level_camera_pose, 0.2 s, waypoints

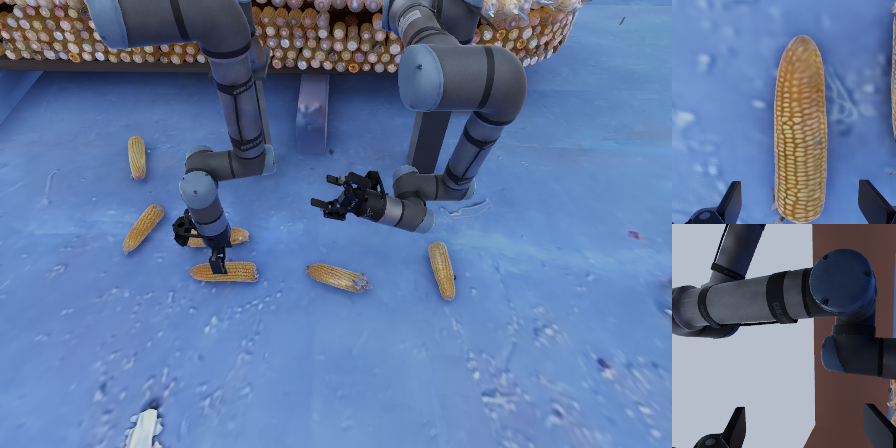R -34 680 627, -90 -43 -5, -43 90 -2, 87. L -306 951 598, 0 100 0, -1 0 100, 87. Camera 1047, 1 79 61, 100 -1 0
R491670407410457495457590498087 L424738400500600500499500600087

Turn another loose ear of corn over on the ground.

L423739400500600500499500600087
